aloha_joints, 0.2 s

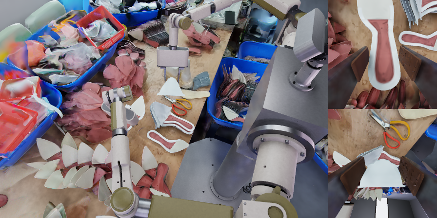R joints -1 52 -96 -74 -78 -55, 461 -195 215, -12 32 -94, -93 -38 0, 57. L joints 7 76 -70 -93 72 37, 569 85 149, 1 -29 -96, -100 2 -1, 52. Camera 175 547 1073, 24 -53 -81, -91 -41 0
[0.125, 1.326, -1.223, -1.629, 1.261, 0.637, 0.62, -0.010, 0.916, -1.676, -1.299, -1.361, -0.967, 0.68]

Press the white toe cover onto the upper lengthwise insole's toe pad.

[0.151, 1.331, -1.204, -1.624, 1.233, 0.657, 0.30, -0.010, 0.916, -1.676, -1.299, -1.361, -0.967, 0.38]
